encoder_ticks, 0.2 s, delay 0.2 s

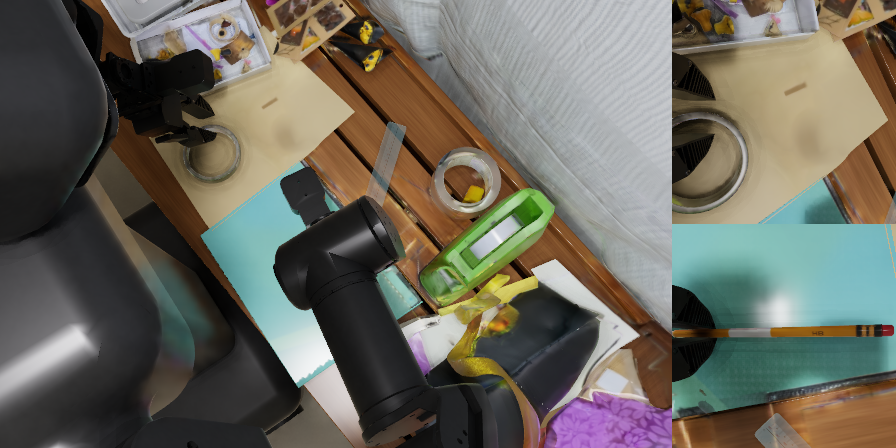R joints -37 -29 91 -100 -18 71 16, 239 -95 29, 0 5 -100, 100 -9 0, 6. L joints 31 38 -22 -114 27 40 12, 190 208 35, 38 -18 -91, -42 -91 0, 29. Camera 156 -214 1119, 11 16 -98, 83 -55 0
1626,1723,3081,908,1848,2854,2236,6,2402,2483,1795,752,2354,2505,2190,29

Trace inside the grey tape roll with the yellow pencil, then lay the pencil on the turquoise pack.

1632,1734,3086,937,1853,2838,2234,0,2388,2474,1783,780,2344,2493,2184,18
